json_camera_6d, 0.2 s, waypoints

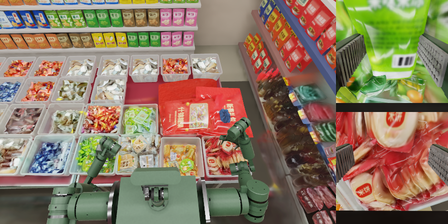R 408 228 1270, 2 51 86, 92 33 -22, 82. L -461 340 1369, -25 51 82, 97 19 18, 56. Camera 1403, 0 -55 -83
{"right": {"position": [0.408, 0.228, 1.270], "rotation": [0.400, -0.793, 0.460, 0.916, 0.334, -0.221], "gripper": 0.082}, "left": {"position": [-0.461, 0.340, 1.369], "rotation": [0.058, -0.838, 0.542, 0.965, 0.185, 0.184], "gripper": 0.056}}

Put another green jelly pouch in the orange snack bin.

{"right": {"position": [0.408, 0.228, 1.270], "rotation": [0.400, -0.792, 0.461, 0.916, 0.335, -0.220], "gripper": 0.085}, "left": {"position": [-0.461, 0.337, 1.364], "rotation": [0.058, -0.838, 0.543, 0.965, 0.186, 0.184], "gripper": 0.051}}
